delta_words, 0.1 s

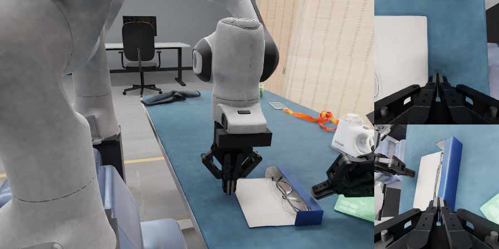R 259 296 408, -70 66 28, 72 67 20, 1. L 92 325 466, 0 100 0, -100 0 -9, 1. Camera 353, 0 37 93, 100 0 0

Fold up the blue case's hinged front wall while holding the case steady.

R down 4 tipaway 0 close 1 L right 3 down 5 tipaway 0 close 1
